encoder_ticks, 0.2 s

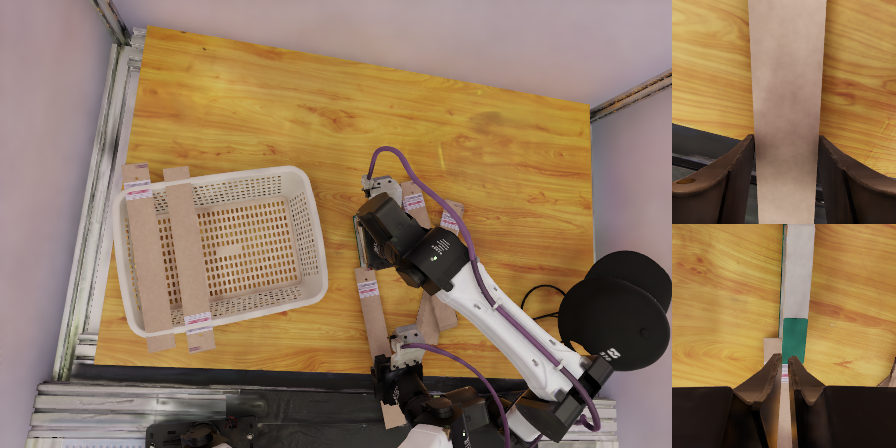R joints 40 124 109 -60 7 28, 348 -19 90, 26 6 -96, 20 -98 -1, 4. L joints -81 118 84 -58 -28 -89, 110 -55 30, 46 10 -88, 15 -99 -4, 43. Camera 302 198 827, 13 -19 -97, -2 -98 19
2505,3462,3285,1363,2125,2371,4,1132,3395,3002,1394,1724,1034,43

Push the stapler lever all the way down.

2498,3469,3288,1360,2125,2359,4,1132,3380,2994,1411,1721,1044,0
